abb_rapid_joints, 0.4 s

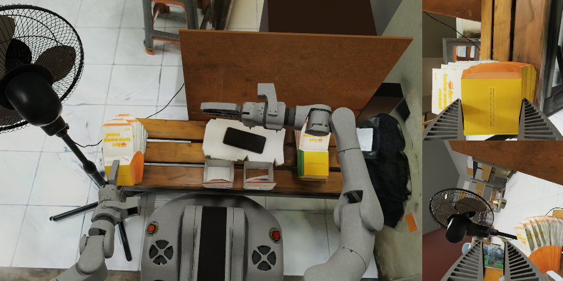R joints -21 -38 -34 -69 124 -73 5, 572 35 383, 14 98 -12, 24 -15 -96, 35. L joints 128 66 -8 -146 34 53 -10, 438 347 127, 84 9 -53, -53 -4 -85, 97. Camera -17 -9 1348, 44 2 -90, 5 -100 0
T_ROB_R: MoveAbsJ [-21.1,-38.1,-34.0,-68.9,124.1,-73.0,5.3], vmax, fine, tool0;
T_ROB_R: g_MoveTo 34.6;
T_ROB_L: MoveAbsJ [128.0,66.0,-8.0,-146.4,34.1,52.6,-9.7], vmax, fine, tool0;
T_ROB_L: g_MoveTo 96.9;

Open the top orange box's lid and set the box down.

T_ROB_R: g_MoveTo 36.2;
T_ROB_L: MoveAbsJ [140.7,62.9,-16.0,-152.7,38.1,52.9,-9.8], vmax, fine, tool0;
T_ROB_L: g_MoveTo 94.8;
